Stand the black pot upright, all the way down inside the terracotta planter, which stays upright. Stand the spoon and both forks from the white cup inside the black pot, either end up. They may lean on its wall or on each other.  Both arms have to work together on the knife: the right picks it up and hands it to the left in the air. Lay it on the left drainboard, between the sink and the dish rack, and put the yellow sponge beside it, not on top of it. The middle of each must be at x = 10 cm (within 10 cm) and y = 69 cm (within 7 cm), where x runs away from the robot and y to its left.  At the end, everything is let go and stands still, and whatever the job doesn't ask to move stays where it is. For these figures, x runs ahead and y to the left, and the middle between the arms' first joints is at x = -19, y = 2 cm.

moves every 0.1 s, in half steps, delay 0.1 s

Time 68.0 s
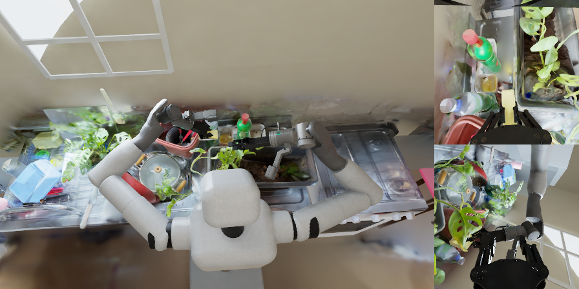C561 R514703365407536506463410477046e634717322 L493741403563576516511512401013e400706333

L384472444488462479500
L381486448488460477500
L375502449488458479500
L374510452488458479500
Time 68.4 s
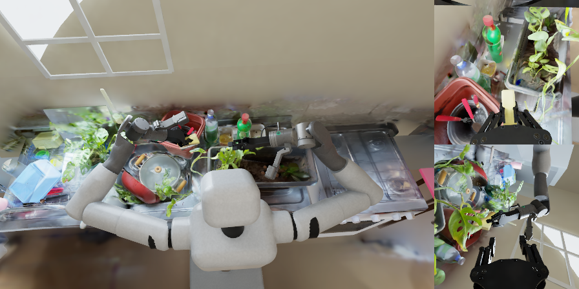C561 R514703365407536506463410477046e634717322 L470736392569567528538500407013e387711307

L374516452489460480500
L373520455490462482500
L375528454492466484500
L375532456493470485500
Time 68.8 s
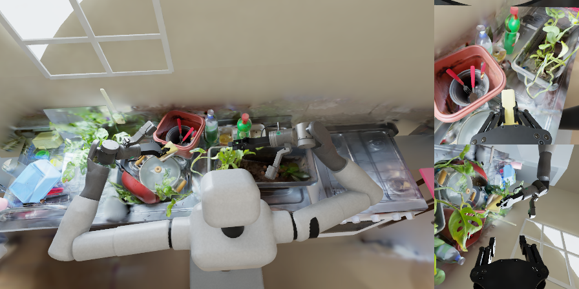C561 R514703365407536506463410477046e634717322 L445738382569559543560487421013e384710278

L375540456494474489500e528450408
L375542460497474491500e530444426
L372554459494478496500
L375554460498482494500
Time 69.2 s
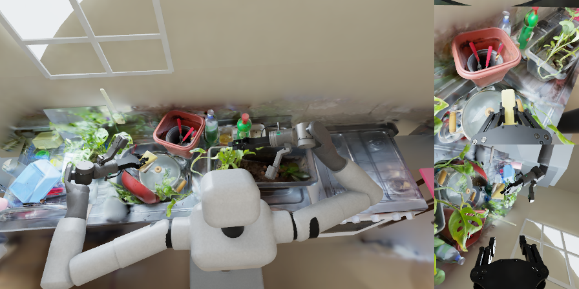C561 R514703365407536506463410477046e634717322 L421745374565554553571481433013e389703260

L375556462501482496500
L375558460499482498500
L377558461499484498500
L375558462499482498500e495484516
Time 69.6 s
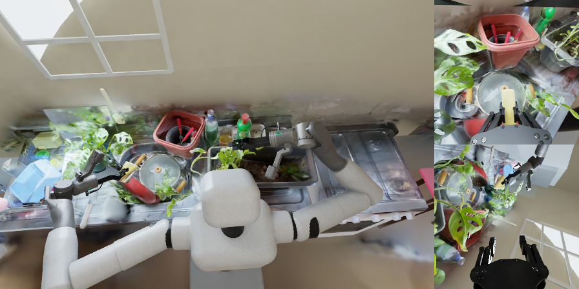C561 R514703365407536506463410477046e634717322 L397755367560552561578479440013e391700257

L378560463498480501500e493484522
L379568461493478504500
L387570465486470509500
L389574466481462513500
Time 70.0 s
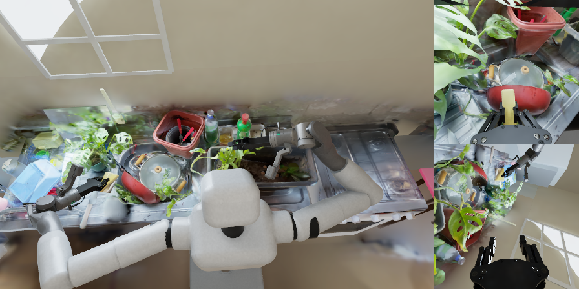C561 R514703365407536506463410477046e634717322 L372767360550554568586480453013e390699260

L413572473475458519500
L433568478470454523500e511464494
L464570487473464520500e504472505
L477582487477474514500
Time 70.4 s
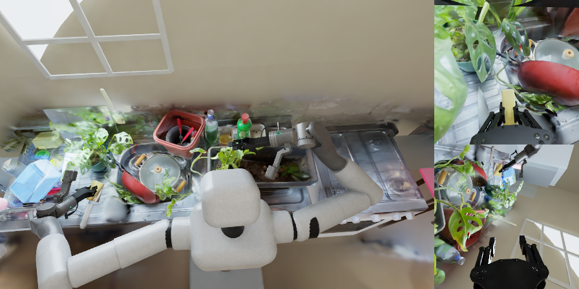C561 R514703365407536506463410477046e634717322 L355782355519571568598488485013e391696259

L492578494489488506500
L503572497
L499554498
L499538498
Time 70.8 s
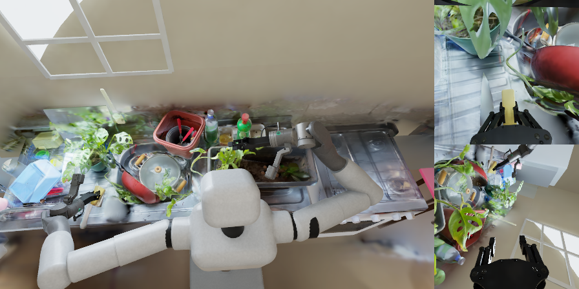C561 R514703365407536506463410477046e634717322 L353796354510576564599492494013e389697263

L497518499
L499506498
hold
hold
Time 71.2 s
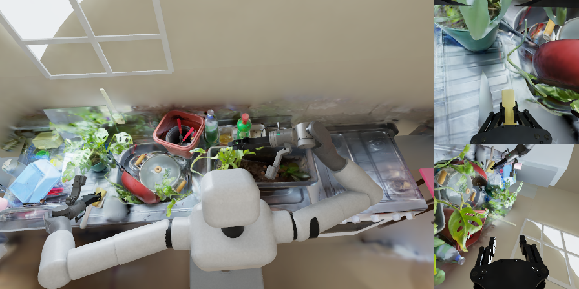C561 R514703365407536506463410477046e634717322 L352799354510576564599492494013e388698265

hold
L500504500499500498508
L500506500
L500506500498500501529
L500504500498500501529
L501502502500500500520
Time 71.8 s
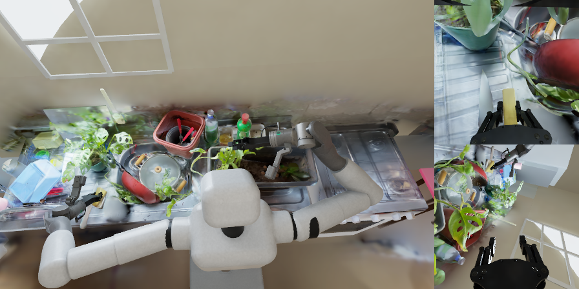C561 R514703365407536506463410477046e634717322 L352800354510577564599491495030e388698265

hold
hold
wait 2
L499486490
L498474482
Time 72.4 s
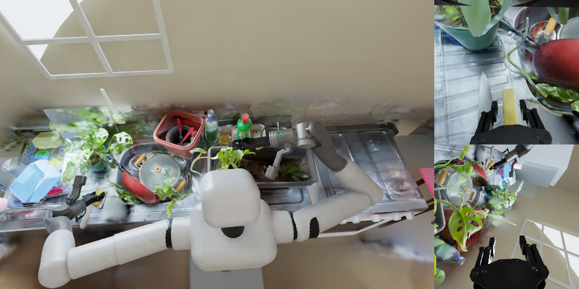C561 R514703365407536506463410477046e634717322 L353800354510576564599491494041e388698264

L494452464
L493440449
L493434429
L497434417e543438458
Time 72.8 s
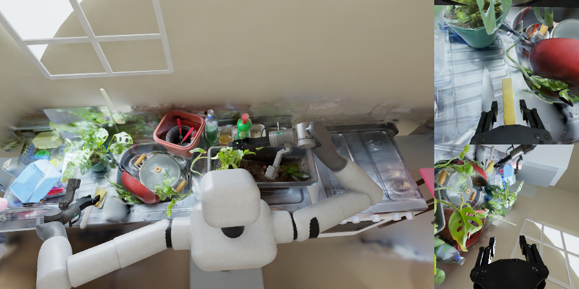C561 R514703365407536506463410477046e634717322 L352790346511576564599491494041e392693258

L498460446e527456480
L499488479
L504500501
hold
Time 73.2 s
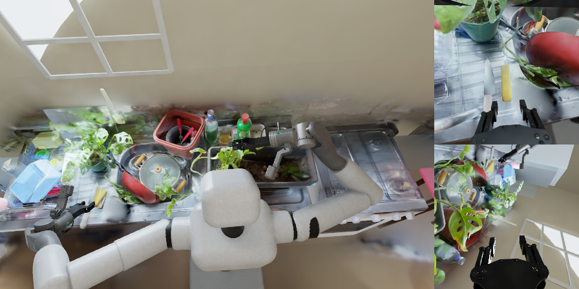C561 R514703365407536506463410477046e634717322 L351784337510577564599491495041e397686254

hold
hold
hold
hold
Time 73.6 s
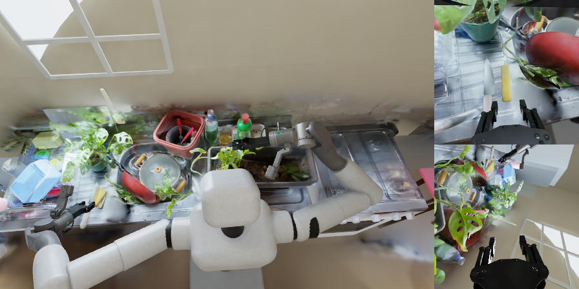C561 R514703365407536506463410477046e634717322 L351784337510576564599491495041e397686254

hold
hold
hold
hold
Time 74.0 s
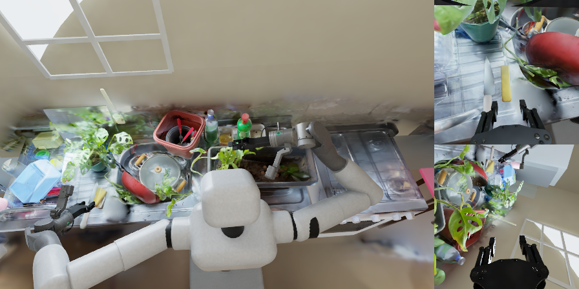C561 R514703365407536506463410477046e634717322 L351784337510576564599491494041e397686254

hold
hold
hold
hold
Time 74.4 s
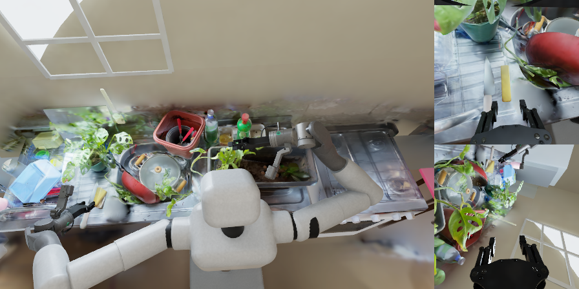C561 R514703365407536506463410477046e634717322 L351784337510576564599491494041e397686254

done
